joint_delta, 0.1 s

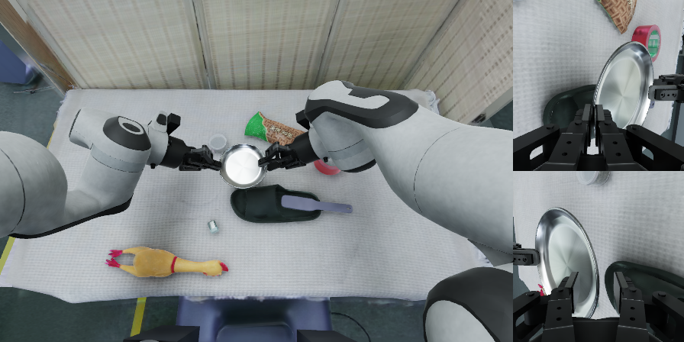R joints -6 17 13 -126 59 126 -87, 517 -43 145, -7 74 -67, 6 -67 -74, 32. L joints 24 11 -25 -134 -62 129 -3, 505 104 151, 6 -74 -67, 6 -67 74, 4. Camera 194 -10 832, 40 0 -92, 3 -100 1

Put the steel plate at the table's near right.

R496500502500500498500500 L500500500500500500500497
